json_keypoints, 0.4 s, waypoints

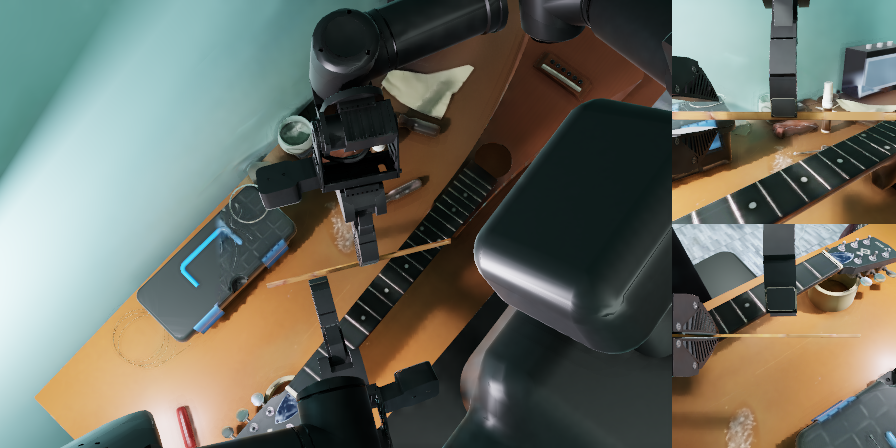R 223 8 152, -37 29 -88, 69 -54 -47, 2. L 243 90 159, 71 -54 -46, -36 28 -89, 25. Camera 147 178 1117, 14 -18 -97, -79 -61 0
{"right": {"points": [267.1, -26.8, 258.0, 214.9, 14.3, 157.5, 230.1, 2.3, 147.1]}, "left": {"points": [158.2, 154.1, 214.1, 235.1, 96.2, 139.0, 251.3, 83.5, 178.7]}}

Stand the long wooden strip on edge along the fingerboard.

{"right": {"points": [224.9, 20.4, 264.8, 190.9, 36.3, 150.4, 209.3, 30.1, 145.8]}, "left": {"points": [163.8, 247.1, 203.1, 266.9, 220.8, 143.1, 280.8, 215.8, 186.9]}}
